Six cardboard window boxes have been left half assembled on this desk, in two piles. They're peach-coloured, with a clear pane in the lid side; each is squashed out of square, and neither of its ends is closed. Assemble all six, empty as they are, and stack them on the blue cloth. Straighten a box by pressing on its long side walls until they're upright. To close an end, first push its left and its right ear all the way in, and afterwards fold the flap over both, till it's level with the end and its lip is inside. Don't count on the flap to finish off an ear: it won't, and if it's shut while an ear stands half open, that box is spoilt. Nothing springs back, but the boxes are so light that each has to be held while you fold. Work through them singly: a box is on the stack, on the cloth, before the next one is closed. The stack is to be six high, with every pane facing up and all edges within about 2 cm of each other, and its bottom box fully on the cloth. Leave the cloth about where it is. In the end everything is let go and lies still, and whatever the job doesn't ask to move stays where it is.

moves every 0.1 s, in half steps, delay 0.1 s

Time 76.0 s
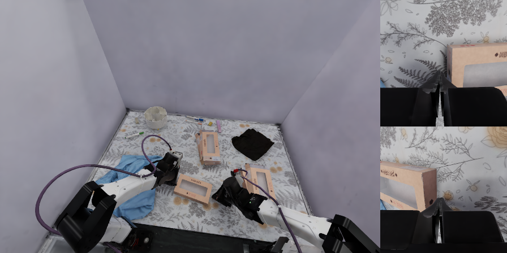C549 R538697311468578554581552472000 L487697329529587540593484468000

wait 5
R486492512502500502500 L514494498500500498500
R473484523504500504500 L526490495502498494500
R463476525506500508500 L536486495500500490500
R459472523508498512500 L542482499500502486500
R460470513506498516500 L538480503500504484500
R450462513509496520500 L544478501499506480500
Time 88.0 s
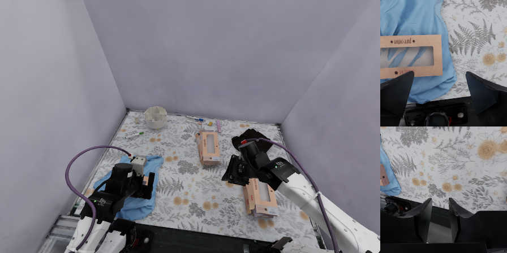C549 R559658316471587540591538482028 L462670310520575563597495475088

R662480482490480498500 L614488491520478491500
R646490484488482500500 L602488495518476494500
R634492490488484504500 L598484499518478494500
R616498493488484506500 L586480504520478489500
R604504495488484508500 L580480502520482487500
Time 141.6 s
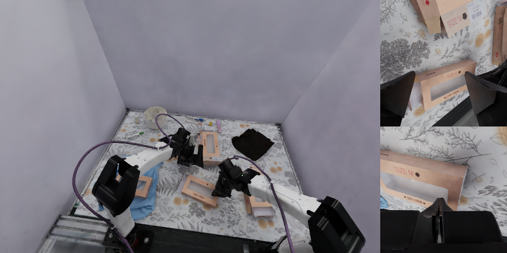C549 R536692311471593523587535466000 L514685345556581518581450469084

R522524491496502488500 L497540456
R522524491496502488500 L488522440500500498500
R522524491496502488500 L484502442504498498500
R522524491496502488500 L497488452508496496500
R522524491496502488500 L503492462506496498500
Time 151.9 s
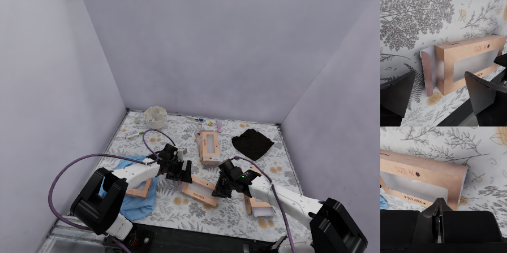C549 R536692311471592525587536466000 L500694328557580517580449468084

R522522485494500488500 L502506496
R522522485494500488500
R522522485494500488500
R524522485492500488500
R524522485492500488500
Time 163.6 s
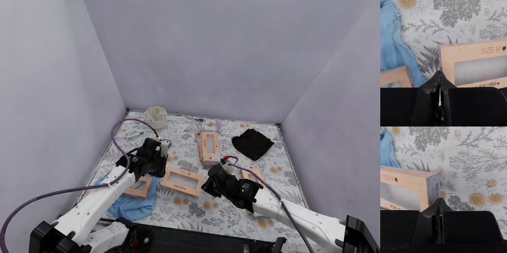C549 R518673314469578555583550475000 L471669328532584543593482467000

R326452521505500524500 L413514456483516480500
R326454521505500524500 L417502468487514478500
R330454519505500524500 L423502472487512474500
R334454512505500524500 L429498476489512472500
R340456510505500524500 L439500478491510470500
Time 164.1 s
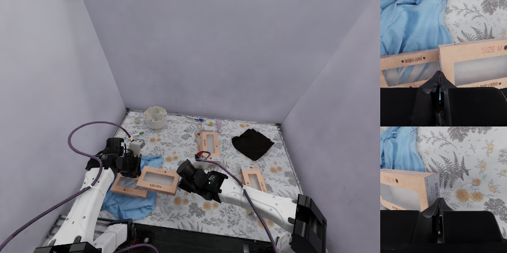C549 R491672317467578553584550479000 L443669327527586543595482475000

R348458506505500522500 L447502477491510470500
R358462504503500522500 L459502479493508468500
R366464502503500522500 L467502481493508466500
R378468499501500520500 L480506483493506466500
R386472497501500520500 L486506482493504466500
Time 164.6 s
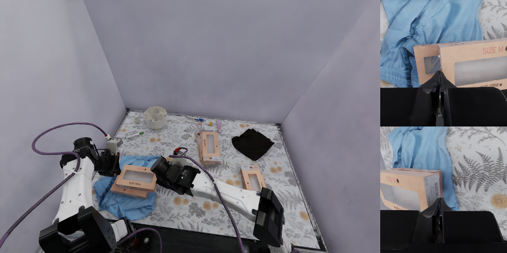C549 R470671320465577553584551481000 L421669328525586545596483480000

R396476495503500520500 L490510490497504470500
R404480495503500520500 L492516494497500472500
R428506490500498516500 L512538492497502472500
R448528487500498514500 L526558489497502474500
R463530481496498514500 L534558489495502478500
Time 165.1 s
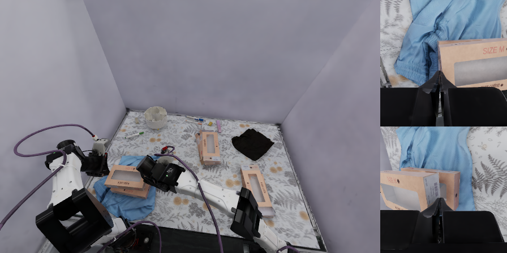C549 R459676321464577552584551483000 L411673328523586545597484481000

R467526477494496514500 L528556487494500484500
R465504477496496518500 L526538491494500486500
R463490481498498518500 L526530491494500484500
R466486483498498518500 L528526487492500484500
R470480483498498516500 L530526485492500482500
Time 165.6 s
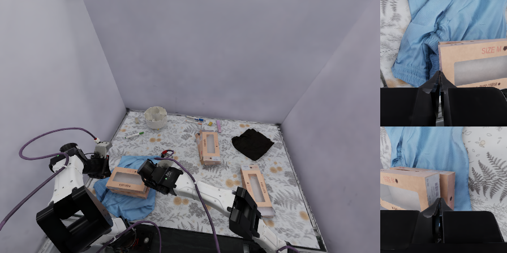C549 R459680320464578551585551483000 L410676328523586546597484481000

R470480483498500516500 L530526485492500482500
R472480483498500516500 L532526483492500482500
R474480485498500514500 L530524485492500484500
R474478489500500514500 L530516485494500484500
R472470495502500516500 L526506487494500486500
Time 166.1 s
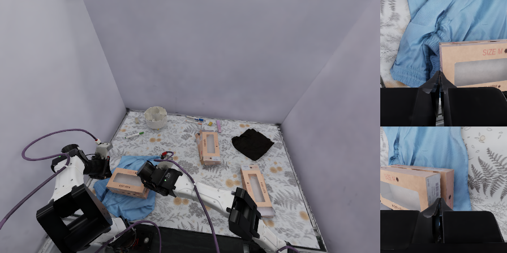C549 R459682319464579550585550482000 L410679328523586545597484481000

R474470499502500516500 L528504487494500486500
R476470501502500514500 L528502485494500486500
R476468503502498514500 L528502485494500486500
R478470503502498514500 L526502487494500486500
R476468503502498514500 L526502487494500486500
R476468503502498514500 L526500487494500486500
R478468503504498514500 L526500485496500486500
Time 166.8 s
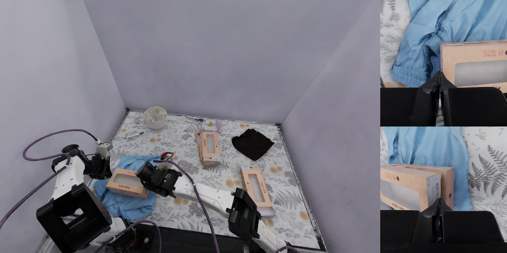C549 R459682318464579550584550481000 L410679328524586545597483481000

R478468503504498514500 L528500485496500486500
R478468503504498514500 L528500485496500486500
R478468503504500514500 L528500487496500486500
R478468503504500514500 L526498487496500486500
R480462517506500514500 L532496483498502482500
R485456528508500514500 L535494479499502478500
R487468526508500514500 L534498483499502480500
R489480524506500512500 L534502487499502480500
R491486524506500510500 L534508491500504482500
R491488522506500510500 L532514491500502484500
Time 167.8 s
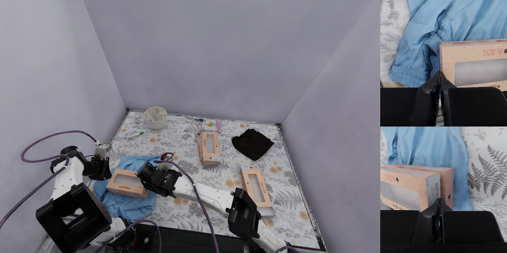C549 R459683318464579550584550481000 L410680327525586545596482481000

R495492522506500508500 L526518493500504486500
R499498520506498506500 L520520495500504490500
R510492512504498504500 L496516500500502498500
R524488501502498500500 L474514505498500506500
R522486501 L474510505496500506500
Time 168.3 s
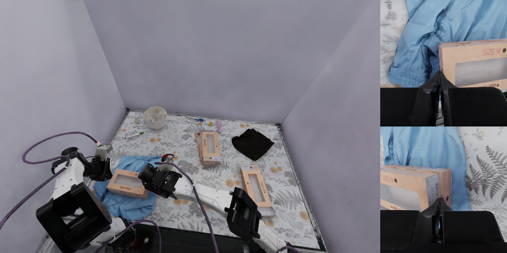C549 R459685318462578550583552482000 L410681327526585546596481481000

R524486503 L476506505498500508500
R522490507500500494500 L476498505500500510500
R524494507500500492500 L476496505502500510500
R524494507500500492500 L476496507502500510500
R524494507502500492500 L476496507502500510500
R522494507502500492500 L478496507502500510500
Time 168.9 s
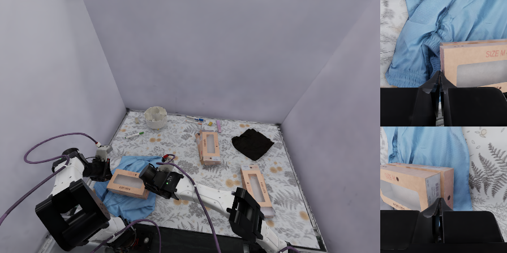C549 R459684318460577549582554482000 L410683327528585544596479481000

R522496507500500492500 L478496507500500510500
R522504505500500492500 L480496507500500510500
R520514501500500490500 L482496506502500510500
R520520501500500488500 L482494506502500510500
R520524501498500488500 L484494506504500510500
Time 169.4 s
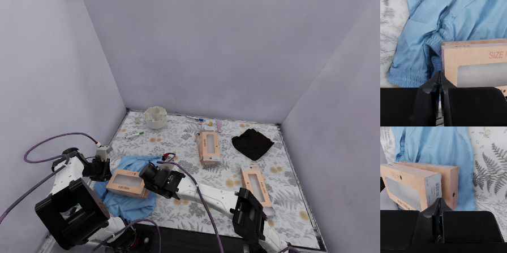C549 R459681318459576550582555483000 L410683327528586543596479481000

R520524501498500488500 L484494508504500508500
R518522502498502490500 L486494510504500508500
R514520502498502492500 L488492510506500508500
R508516500500500494500 L490494510506500506500
R506514500 L492494508504500504500
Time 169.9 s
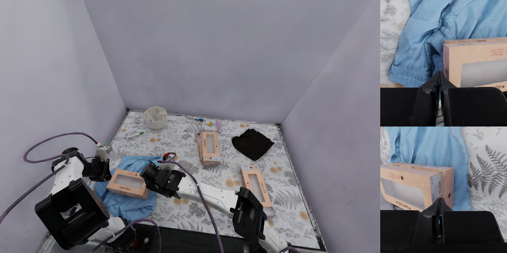C549 R461682318461578549583552482000 L409683327526587543596481481000

R504512500 L494494506
R502510500 L498496504
R500506502 L498498502
R498504502
R498502502
